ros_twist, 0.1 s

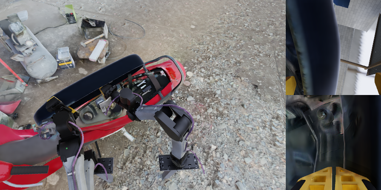R 342 172 839, 57 82 6, -3 -5 100, 0. L 221 333 882, 86 49 -15, -1 32 95, 89. Camera -171 -18 1530, 55 -4 -83, -5 -100 1

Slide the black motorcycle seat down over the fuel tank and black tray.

right_twist: {linear: {x: 0.000, y: 0.000, z: 0.000}, angular: {x: 0.00, y: 0.00, z: 0.00}}
right_gripper: {position: 0.000}
left_twist: {linear: {x: -0.059, y: -0.038, z: 0.044}, angular: {x: -0.28, y: 0.99, z: -0.38}}
left_gripper: {position: 0.090}
